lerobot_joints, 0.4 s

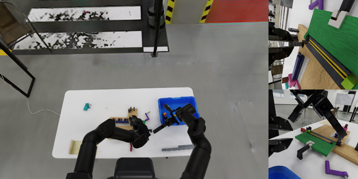R joints -80 -33 119 -49 -84 40 80, 387 -158 95, -41 78 -46, 35 -33 -88, 22. L joints -80 1 -128 -83 -49 49 -83, 502 22 82, 65 35 -68, -49 87 -1, 13. Camera 55 -30 1339, 49 2 -87, 1 -100 -2
{"right_j1.pos": -79.9, "right_j2.pos": -32.7, "right_j3.pos": 119.2, "right_j4.pos": -48.9, "right_j5.pos": -83.8, "right_j6.pos": 39.9, "right_j7.pos": 80.1, "right_grip.pos": 21, "left_j1.pos": -79.8, "left_j2.pos": 0.6, "left_j3.pos": -128.0, "left_j4.pos": -82.8, "left_j5.pos": -49.4, "left_j6.pos": 49.4, "left_j7.pos": -82.6, "left_grip.pos": 13}

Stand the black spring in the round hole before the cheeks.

{"right_j1.pos": -79.9, "right_j2.pos": -32.7, "right_j3.pos": 119.2, "right_j4.pos": -48.9, "right_j5.pos": -83.8, "right_j6.pos": 39.9, "right_j7.pos": 80.1, "right_grip.pos": 21, "left_j1.pos": -79.3, "left_j2.pos": 0.6, "left_j3.pos": -127.9, "left_j4.pos": -82.2, "left_j5.pos": -50.0, "left_j6.pos": 49.5, "left_j7.pos": -82.7, "left_grip.pos": 0}
